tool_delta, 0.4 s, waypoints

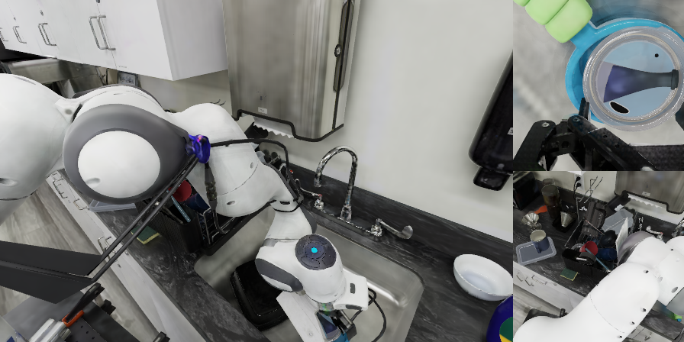R 177 691 380, 25 95 17, -47 -3 88, 82. Camera 605, -2 51 86, 100 4 0

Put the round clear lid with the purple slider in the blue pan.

R494496513500499500460
